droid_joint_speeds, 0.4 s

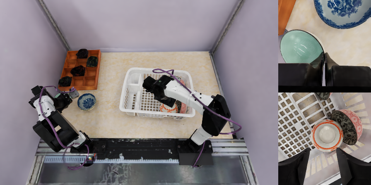R joints 47 91 75 -75 35 81, 235 -156 146, 38 -40 -83, -58 -81 12, 62. L joints 43 76 51 -51 27 93, 227 451 101, 46 -18 -87, -74 -62 -26, 3. Camera -154 -17 947, 48 3 -87, 0 -100 -3

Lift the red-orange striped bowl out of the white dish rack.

[0.01, 0.01, 0.01, -0.02, 0.00, 0.01, 0.27, 0.01, 0.01, 0.01, 0.00, 0.02, 0.00, 1.00]
